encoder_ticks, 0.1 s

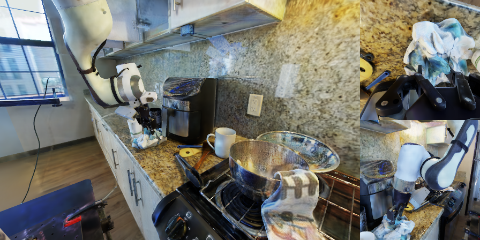R joints 13 18 17 -132 -30 162 43, 503 310 83, 27 8 -96, -20 98 2, 48. Camera 207 -332 386, 58 74 -33, 79 -62 0
2200,2249,2237,547,1712,3890,2541,48

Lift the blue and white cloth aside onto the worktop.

2193,2223,2249,529,1735,3864,2516,8
